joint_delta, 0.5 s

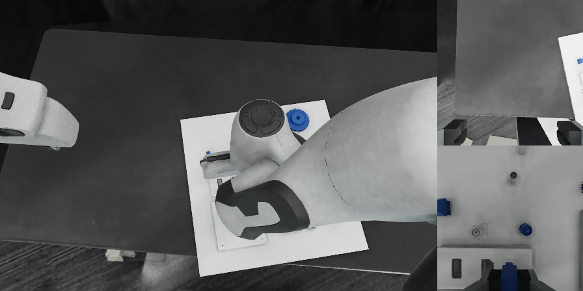R joints 28 19 3 -147 -5 166 70, 372 -18 58, 0 0 -100, 19 -98 0, 12. L joints 6 -37 9 -156 7 121 57, 329 344 325, 1 1 -100, -4 -100 -1, 78. Camera 150 41 807, 35 1 -94, 3 -100 0

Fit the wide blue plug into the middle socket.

R525518498506496513529488
